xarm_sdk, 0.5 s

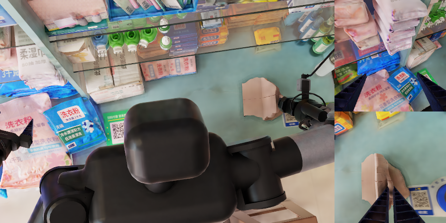R 230 -489 99, 53 16 -83, -16 -94 -29, 10. L 253 406 396, 76 -33 -56, -39 -92 2, 103. Camera -5 -16 1628, 16 -3 -99, -15 -99 0
right.set_servo_cartesian([230.4, -488.8, 99.1, -161.1, -28.1, -18.8])
right.set_gripper_position(78)
left.set_servo_cartesian([252.8, 406.1, 396.0, 177.9, -56.2, -21.1])
left.set_gripper_position(850)

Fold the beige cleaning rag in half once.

right.set_servo_cartesian([231.4, -495.8, 83.1, -161.0, -28.2, -18.6])
right.set_gripper_position(0)
